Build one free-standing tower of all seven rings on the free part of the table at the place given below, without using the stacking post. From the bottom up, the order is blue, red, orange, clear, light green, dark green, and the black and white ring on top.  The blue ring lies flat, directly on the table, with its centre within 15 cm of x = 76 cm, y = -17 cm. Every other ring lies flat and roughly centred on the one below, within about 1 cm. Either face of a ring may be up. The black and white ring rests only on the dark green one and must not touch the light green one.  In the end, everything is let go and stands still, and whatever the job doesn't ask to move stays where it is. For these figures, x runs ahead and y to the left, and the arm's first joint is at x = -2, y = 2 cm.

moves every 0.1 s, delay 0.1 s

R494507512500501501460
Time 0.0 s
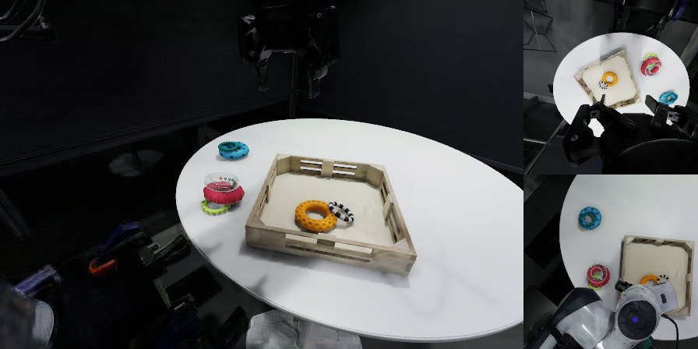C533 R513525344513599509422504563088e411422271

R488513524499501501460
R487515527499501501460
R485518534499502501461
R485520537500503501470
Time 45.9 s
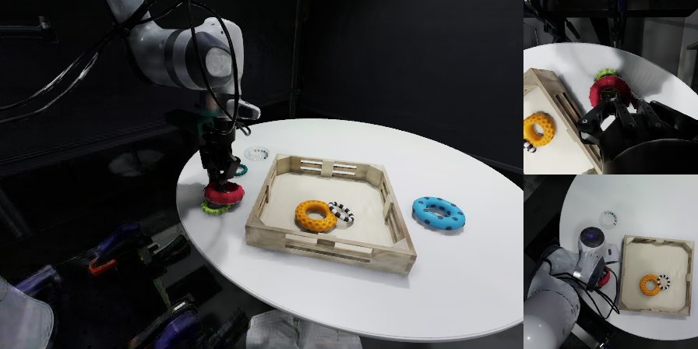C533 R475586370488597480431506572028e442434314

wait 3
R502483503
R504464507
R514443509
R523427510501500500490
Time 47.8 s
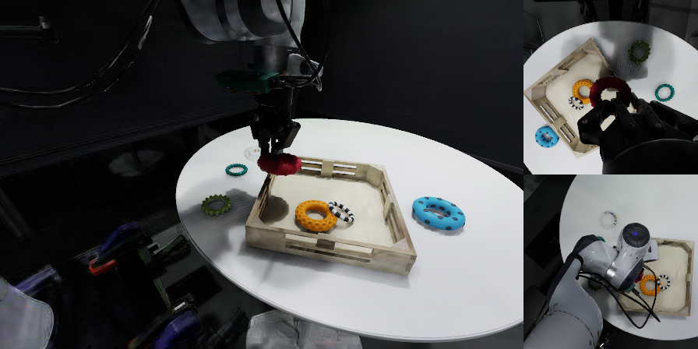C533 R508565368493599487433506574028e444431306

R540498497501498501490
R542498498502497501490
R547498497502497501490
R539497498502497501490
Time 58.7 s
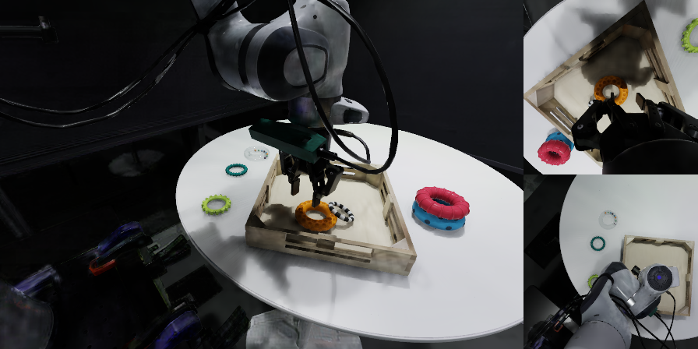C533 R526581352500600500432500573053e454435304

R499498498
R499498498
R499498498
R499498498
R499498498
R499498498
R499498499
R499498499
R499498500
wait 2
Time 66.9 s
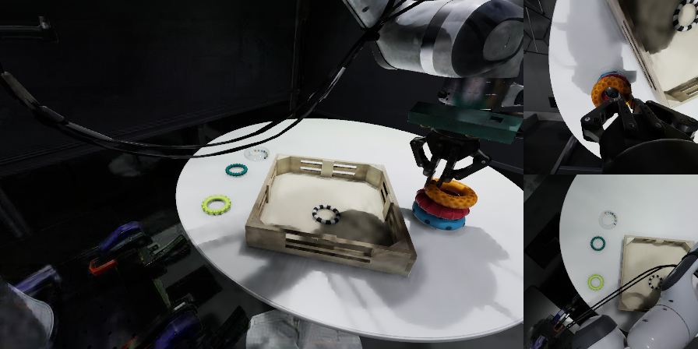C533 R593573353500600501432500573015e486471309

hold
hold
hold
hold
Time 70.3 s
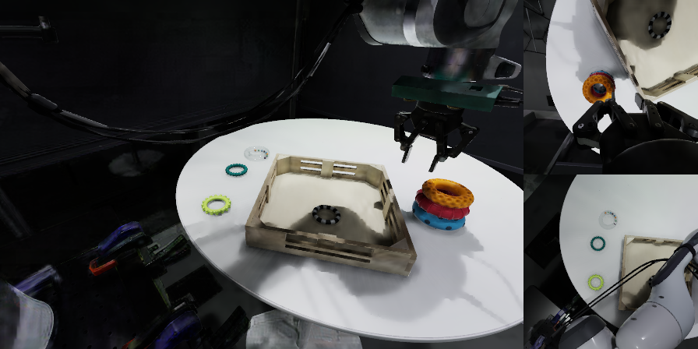C533 R586564360500600501430499572049e481463311

R467503518
R464505522
R471503518
R469501520
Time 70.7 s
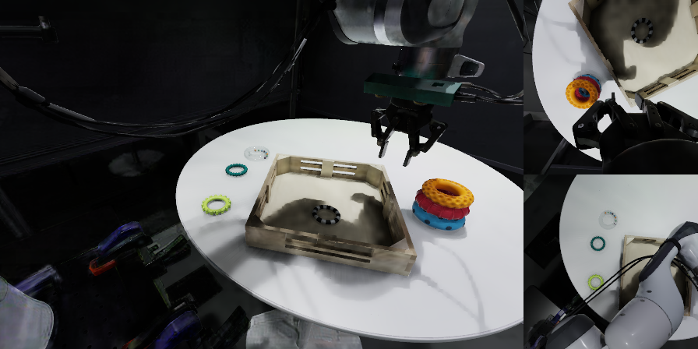C533 R574565367499600500430499572049e475457313

R468501521
R464501524
R473500519
R471500520
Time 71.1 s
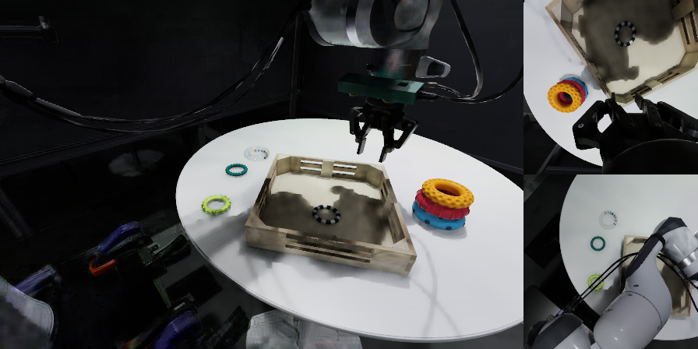C533 R565566374498600500431498572049e471453315

R470501522
R466502525
R474501520
R474501520
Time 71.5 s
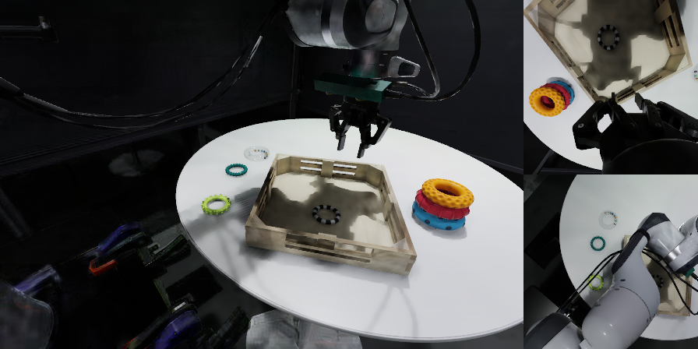C533 R555567381498600501431498572049e467450317

R473500521
R469501524
R476500520
R474500521499501497500
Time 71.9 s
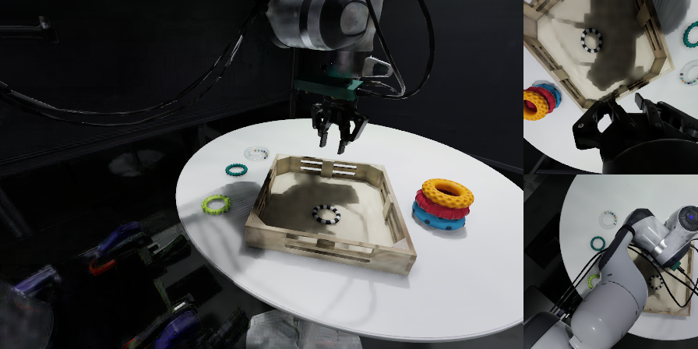C533 R545567388497600501431498572049e463448319

R473501522499501497500
R469501525
R477500520
R476500521
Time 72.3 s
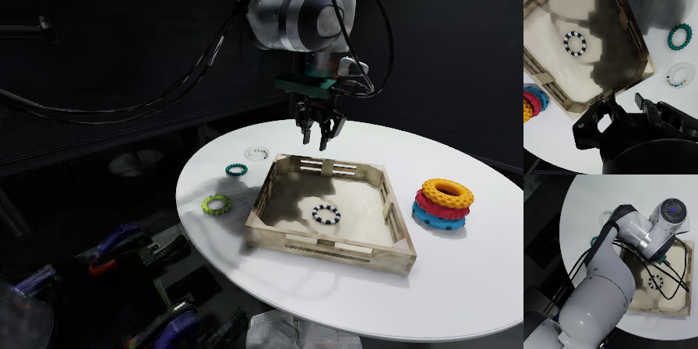C533 R536568394498600501431498572049e459447321

R475500522
R470501526
R477501521
R476501522
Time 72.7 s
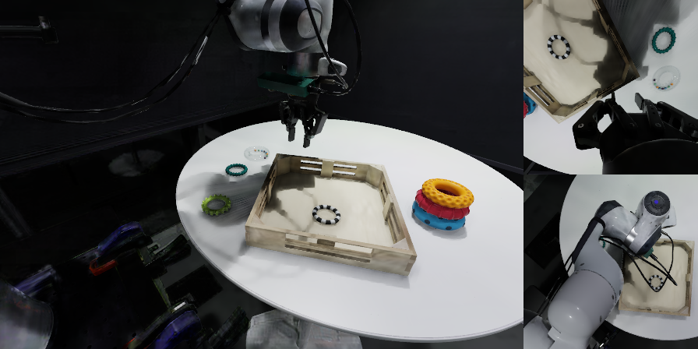C533 R526569401498600501431498572049e456446323

R475501523
R471501527
R478500522
R476500523
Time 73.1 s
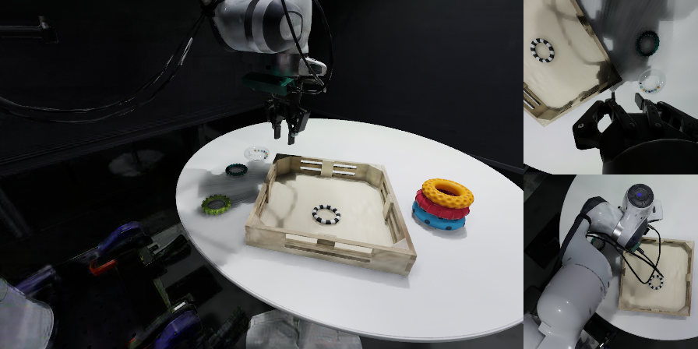C533 R517570408498600500431498572049e453446325

R475501524
R471502528
R478501523
R477504524
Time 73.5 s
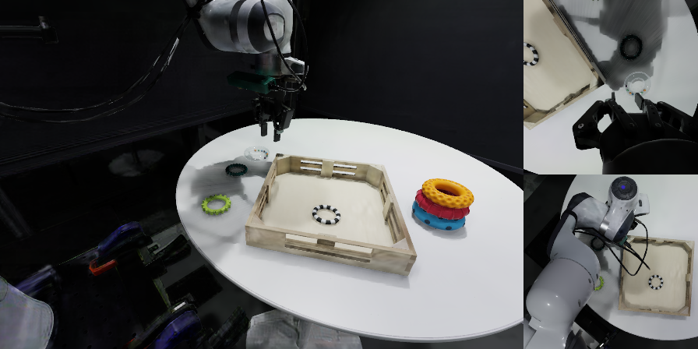C533 R507571414498600500431498572049e450446327

R478506525
R478508526
R480509525
R487514521
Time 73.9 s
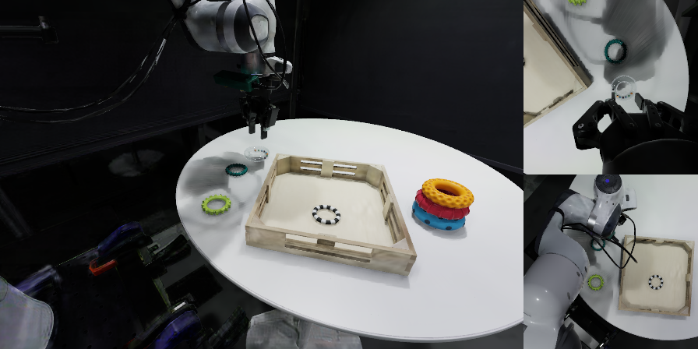C533 R498571420498600500431499572049e447446329

R494518518
R499520515
R502519514
R503517514
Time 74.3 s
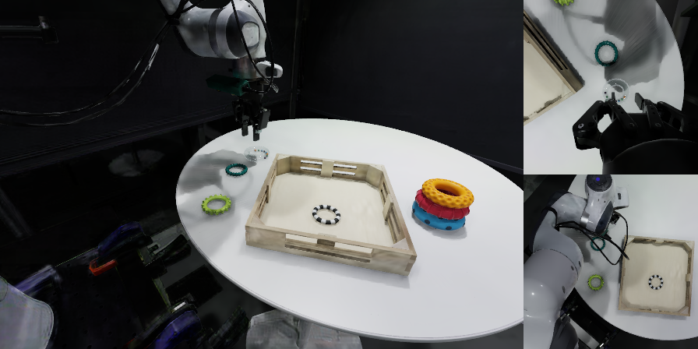C533 R494575422498600500431499572049e446447332

R502514514
R502513515
R502512515
R503512515
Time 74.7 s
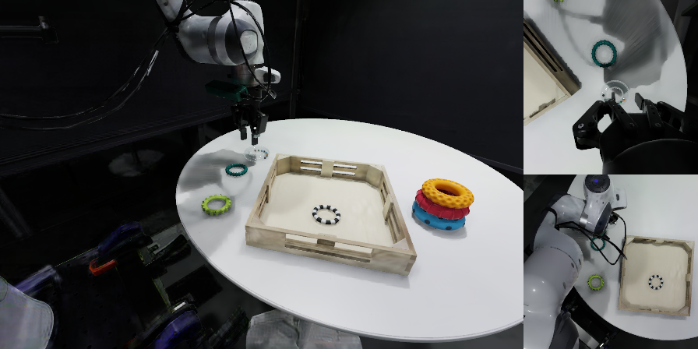C533 R493578423498600500431499573049e446449333

R504510514
R505507514
R506505513
R507504513
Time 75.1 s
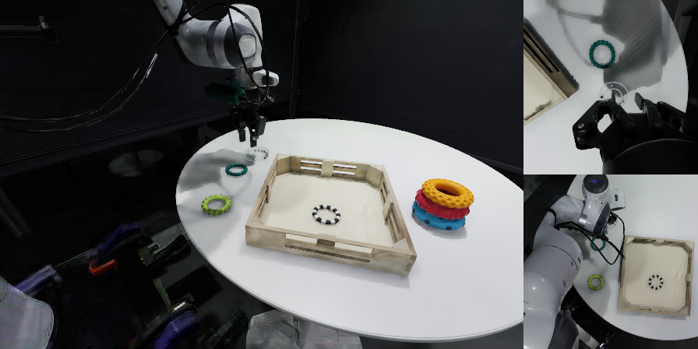C533 R492579423498600500431499573049e446449334

R507504513
R507504513
R506504512
R504504509
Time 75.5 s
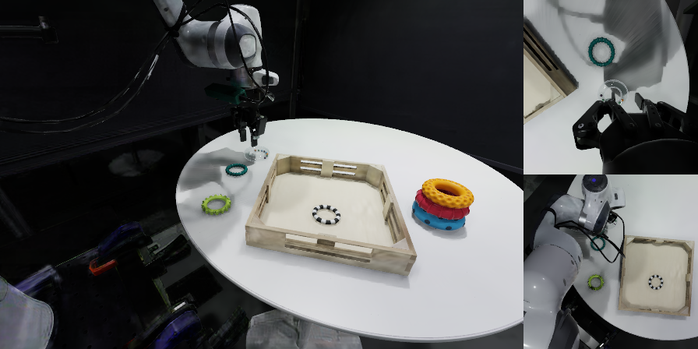C533 R493580425500600500431500573049e446450334

R503502505
R502500501
R501498499
R500498498
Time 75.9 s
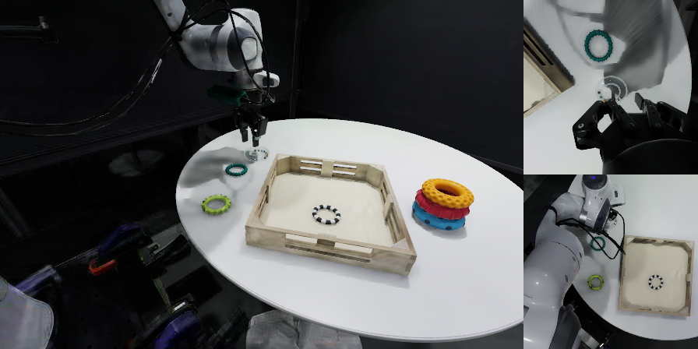C533 R494581427501600500431500573049e447452336

R499498497
R498498496
R498498497
R498498497
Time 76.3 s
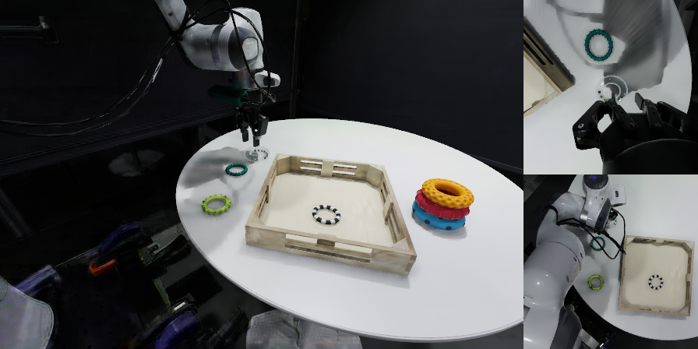C533 R494581427500600500432500573049e447453336

R499498498
R499498498
R499498498
R499498498
R499498498
R499498498
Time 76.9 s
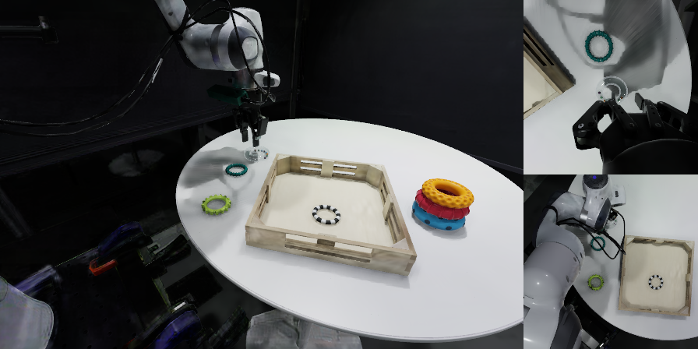C533 R494581427500600500432500573049e447452336

R499499498
hold
R499501498
hold
hold
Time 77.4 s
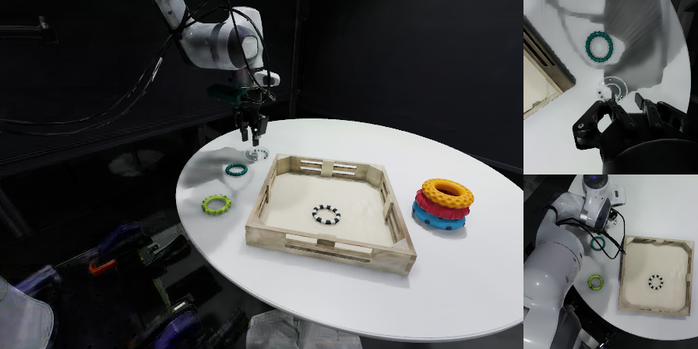C533 R493580426500600500432500573049e447452336

hold
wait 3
R501509501
R501518502
R502524502
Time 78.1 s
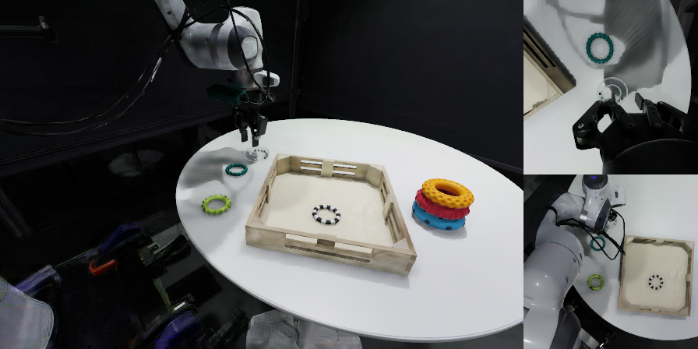C533 R493581426500600499432500573049e447452336

R503529505
R504524506
R504518507
R505511507
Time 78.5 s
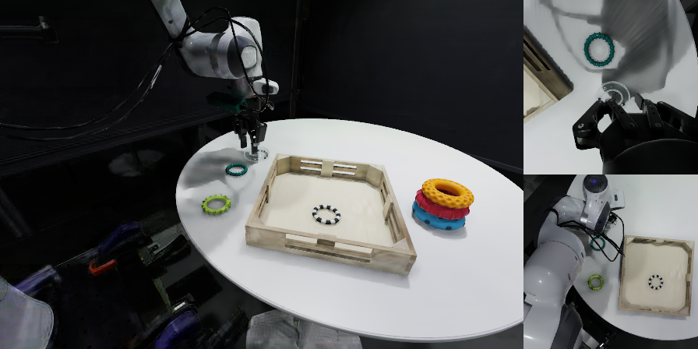C533 R492586425499600499432500573049e448454337

R505507508
R505506508501500499460
R505506507501500500460
R504506506500500500460
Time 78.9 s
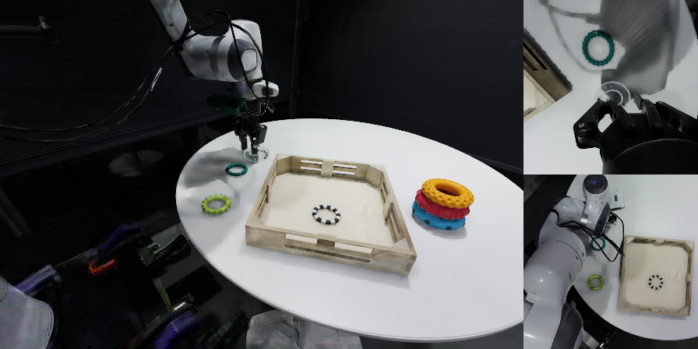C533 R493587425500600499431500573041e448455337

R504504504500500500463
R502502503500500500472
R501501500500500500477
R500501499500500500477
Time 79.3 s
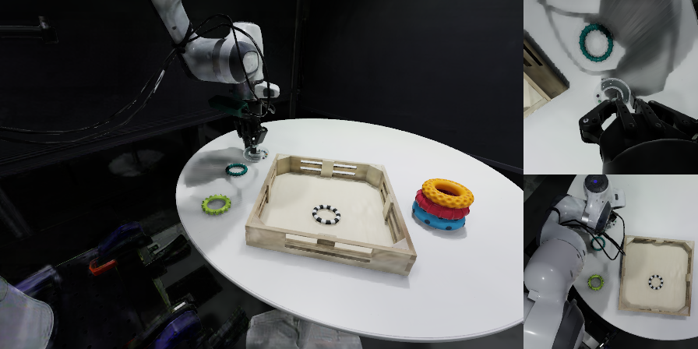C533 R494588427500600500432500573023e449456338

R500501498499500500477
R500501498
R500501498
R500501498
hold
R501482498
R501463497
R512445489
R521430481
R529439472
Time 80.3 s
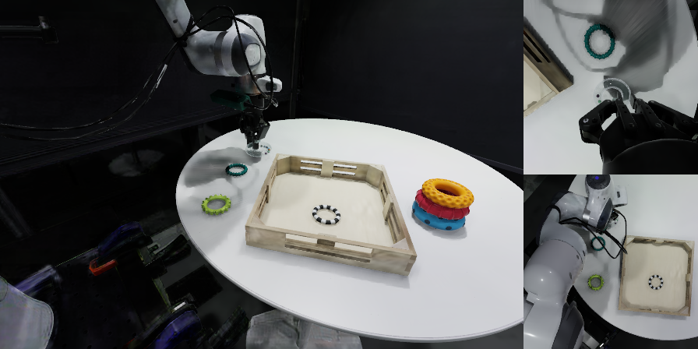C533 R496582427500600499432501573023e448454337

R532454466
R532471463
R519484469
R518489471
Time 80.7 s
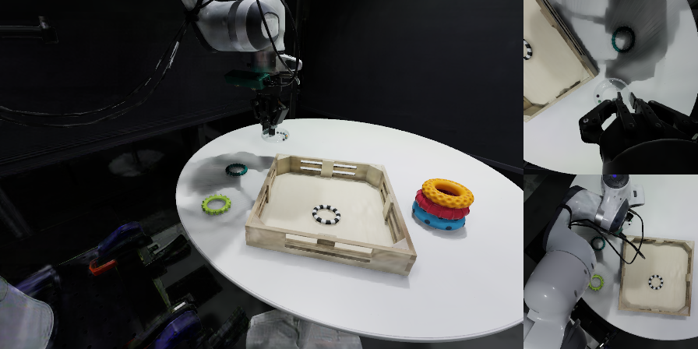C533 R509570419502600499432502573023e450449330

R518488471
R522486469
R517485474
R518484473
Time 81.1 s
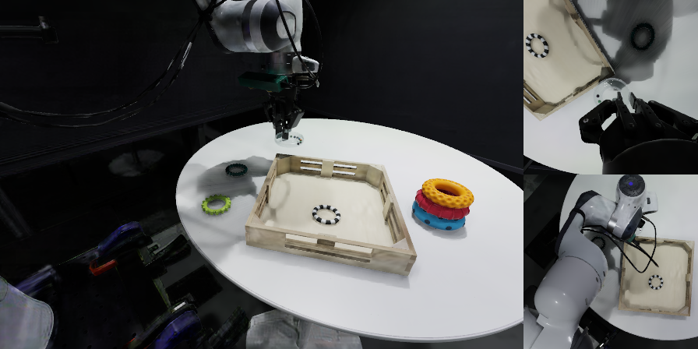C533 R519570412502600498432502573023e453448328

R519484472
R523484470
R517485475502500503490
R518484475502500503490
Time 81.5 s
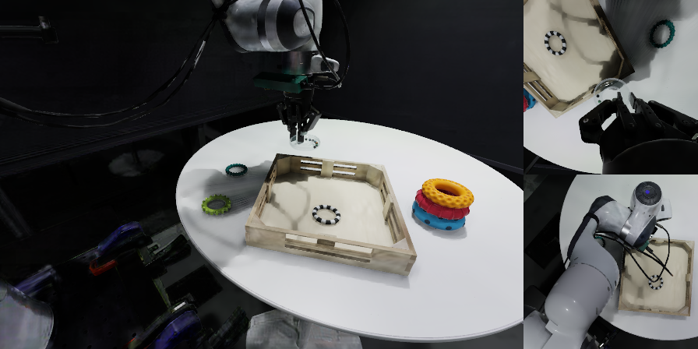C533 R528569404502600498431503573023e456448325

R520484476502500503490
R523483474502500503490
R518484480502500503490
R520484480502500503490
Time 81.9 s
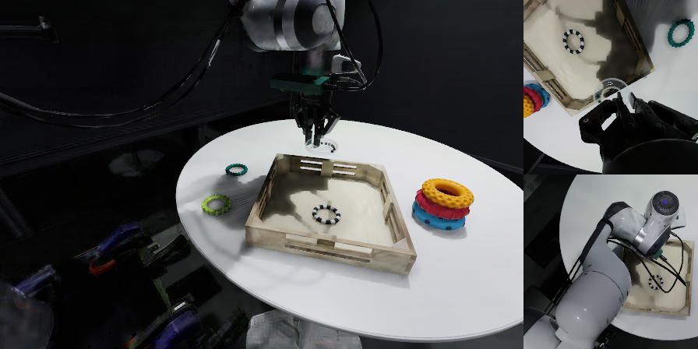C533 R538568395502600498431503573023e459448322

R522484480502500502490
R526485479502500502490
R520487484502500502490
R522488484503501503490
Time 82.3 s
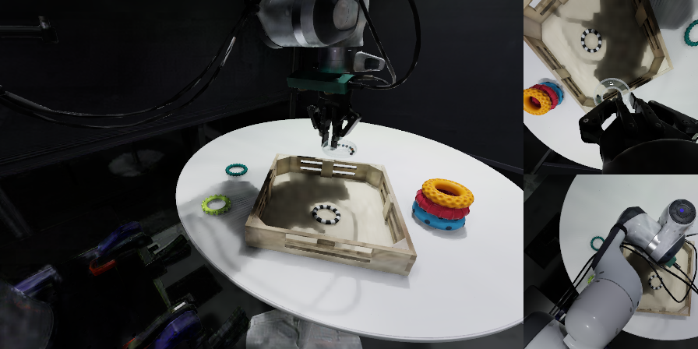C533 R547566387502600497431503572023e462448319

R525490483503501503490
R530490481503500503490
R525491485502500503490
R526491485502500502490
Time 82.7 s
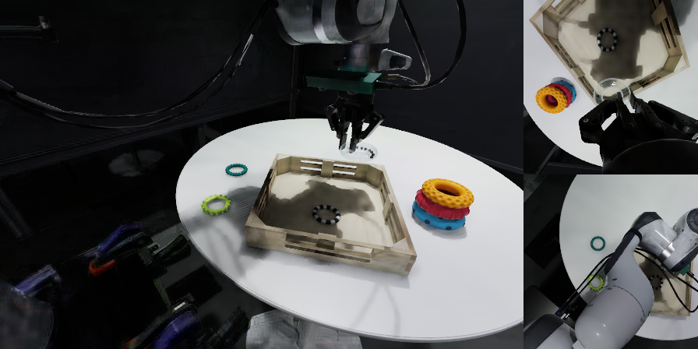C533 R556564379502600497431503573023e465449317

R527491486503500502490
R531491484503500502490
R525491488503500502490
R527491486503500502490
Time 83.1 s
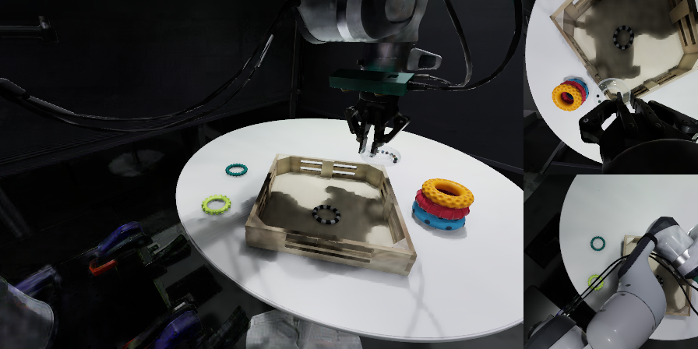C533 R565563372502600497431503573023e469451315

R529491486503500503490
R532490483503500503490
R527491488503500502490
R529492487503500502490
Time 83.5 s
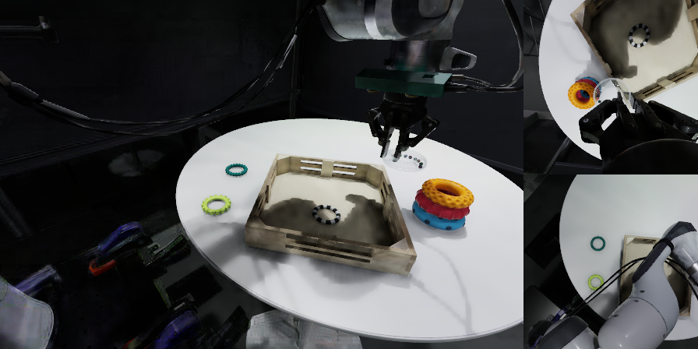C533 R574562365501600497431503573023e473454313

R530492487503500502490
R532492486503500502490
R528493489503500502490
R524499493503500501490
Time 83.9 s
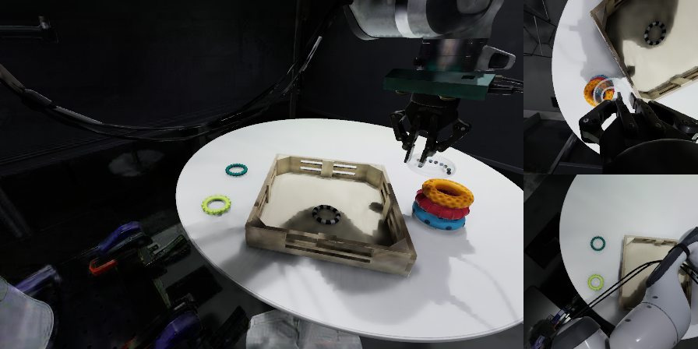C533 R584561357501600497431503573023e478459311

R519504497503500501490
R514507500503500501490
R511507501503500502490
R509504502504500502490
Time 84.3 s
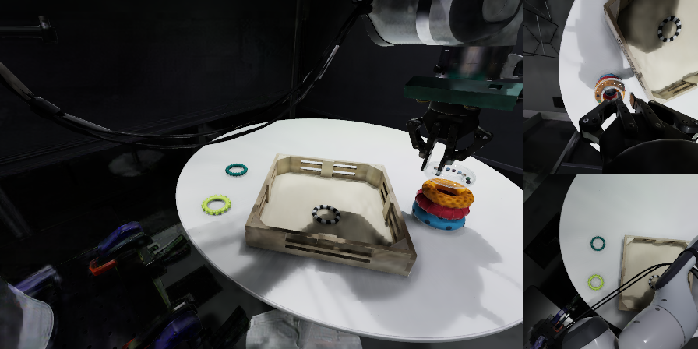C533 R589564354501600497431503573023e481464310

R508501503504500502490
R506498504504500501490
R504498506503500501490
R501499507503500501490
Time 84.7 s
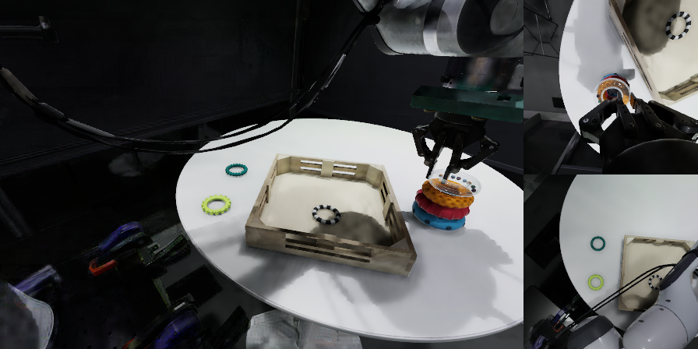C533 R592567352501600497431503573023e484468310

R500499508503500501490
R499498507503500501490
R499497507504500501490
R499495507504500501490
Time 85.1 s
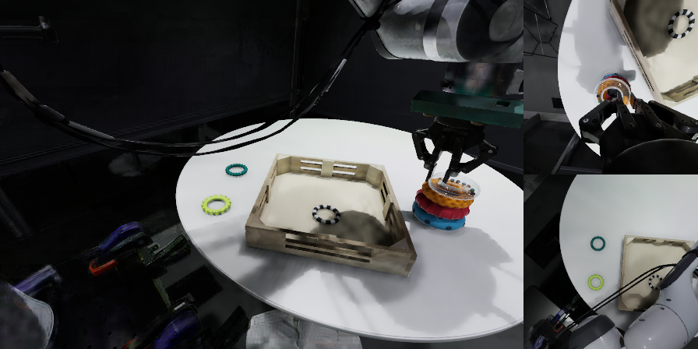C533 R592569352500600496431503572023e484469310

R500494508504500501490
R500494508504500501490
R500494508504501501490
R499494507504501501490
R499494506
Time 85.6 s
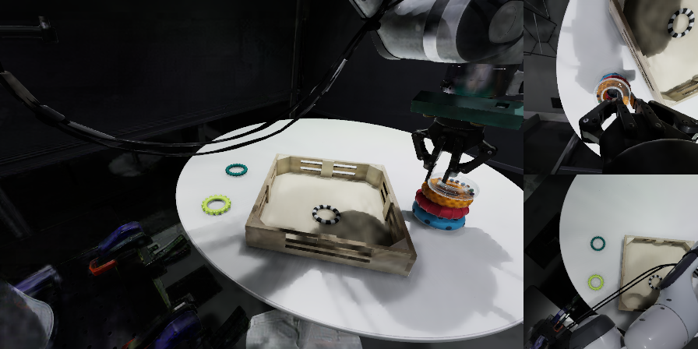C533 R593569352500600498431502573023e485469310

R499495503
R498497502
R498498500
R498499500
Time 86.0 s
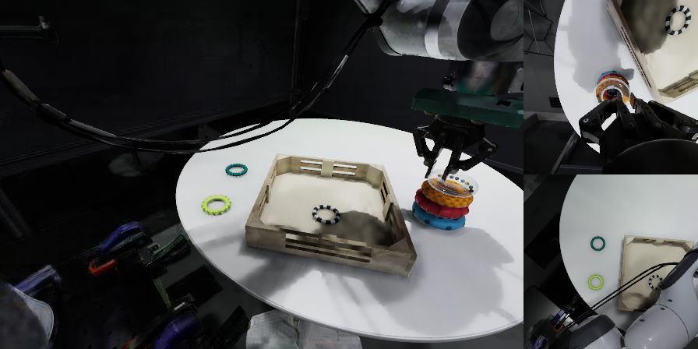C533 R593568354500600500432500573023e485469310

R498499500
R498499500
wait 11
R500501500
R501502502
R501502502
R501501502
R502501501499500499524
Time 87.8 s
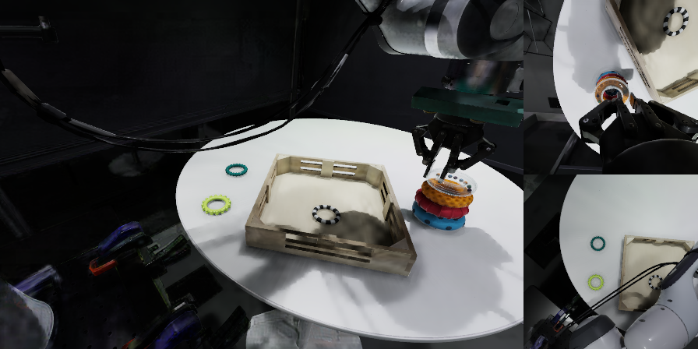C533 R592568354499600500432499573023e485469310

R502501500499500499524
R502501500499500499524
R502501500499500499516
R502501500499500499508
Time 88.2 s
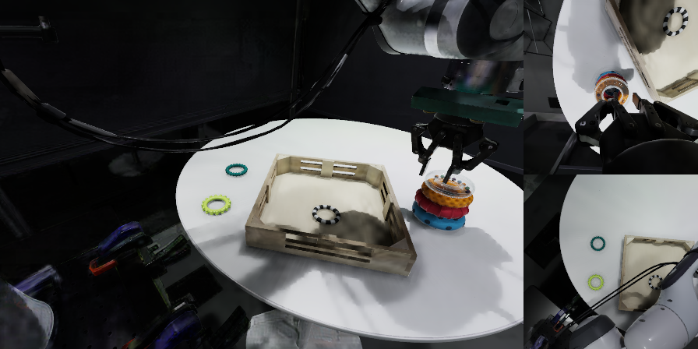C533 R592568354499600500431499573043e485469310

R502501500
R502501500
R502501500
R502501500
R502501500
R502501500
R502501499
R497484499
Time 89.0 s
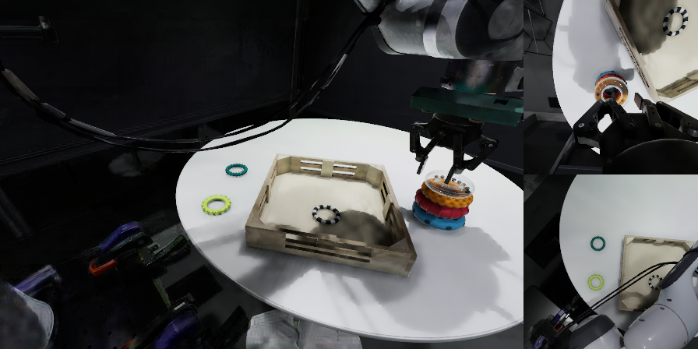C533 R592568354499600500431500572047e484469310

R491468500
R476466501500500500491
R459471500500500501491
R446480498499501502494
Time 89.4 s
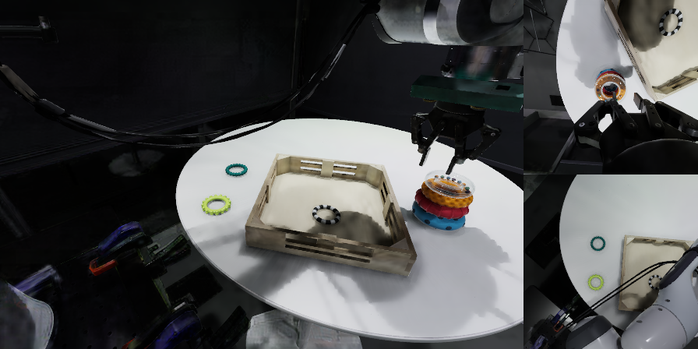C533 R591562356501600500431500572041e482465310

R455489496
R453496495
R452501494
R447504494
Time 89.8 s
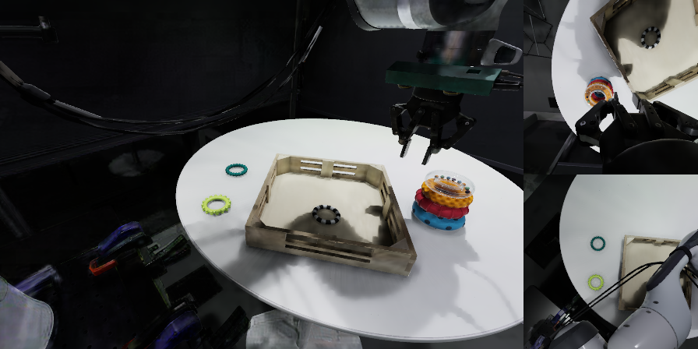C533 R579559357499600500431500573037e475455309

R456502494
R454500495
R453499495
R448500496
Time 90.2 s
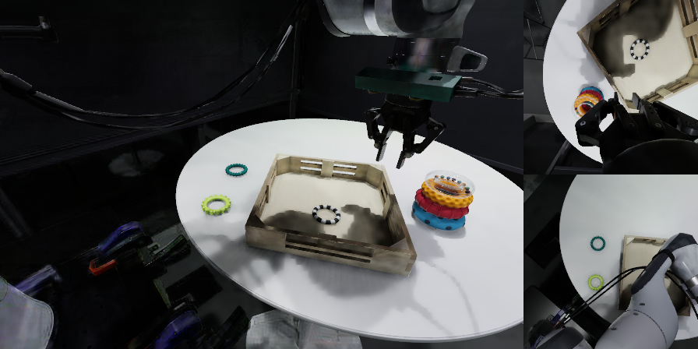C533 R567561358499600499431500573037e469447308

R458499496
R456499496
R455499496
R450500497
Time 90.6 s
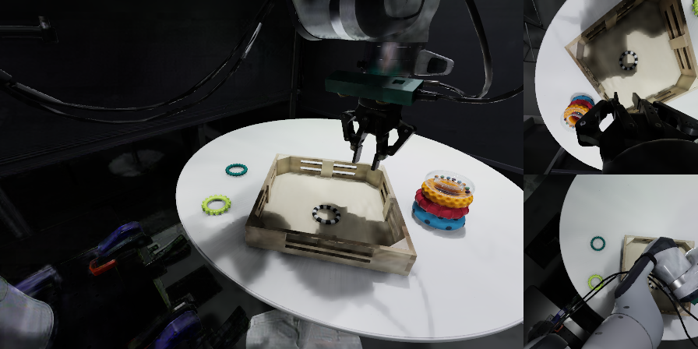C533 R557562358499600499431500573037e463442307

R459499497
R458499498
R456499498
R451500499
